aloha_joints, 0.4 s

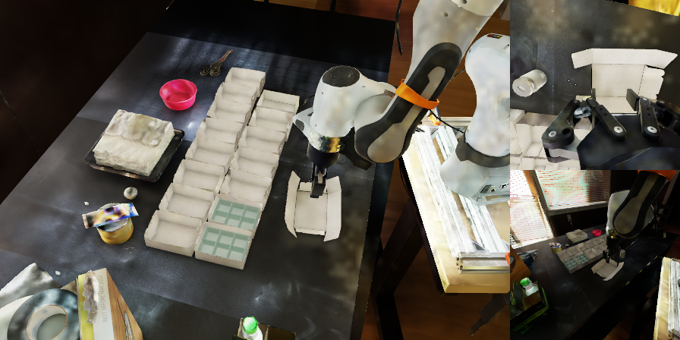R joints 44 11 -34 -154 18 163 3, 417 48 74, 3 0 -100, 15 99 0, 58. Camera 580 717 916, -1 -65 -76, -100 1 0
[0.773, 0.185, -0.590, -2.683, 0.310, 2.853, 0.057, 0.65]

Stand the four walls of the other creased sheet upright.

[0.877, 0.295, -0.476, -2.539, 0.359, 2.775, 0.244, 0.82]
